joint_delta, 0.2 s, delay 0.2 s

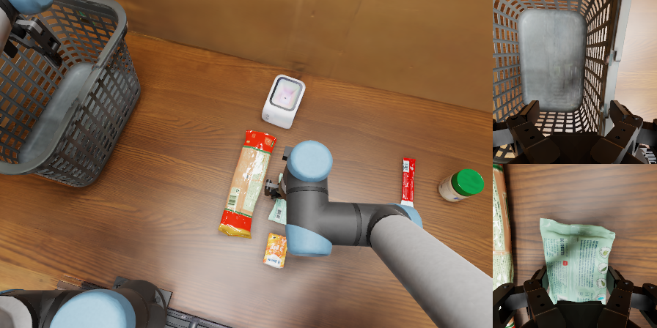R joints -167 -77 136 -149 -90 12, 355 -33 22, -1 0 -100, 1 -100 0, 64. L joints -165 -94 97 -93 -90 15, 409 500 346, -1 0 -100, 0 -100 0, 85. Camera 141 24 820, 33 9 -94, 26 -97 0

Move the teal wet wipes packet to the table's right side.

R410376508614500410460 L500500500500500500501
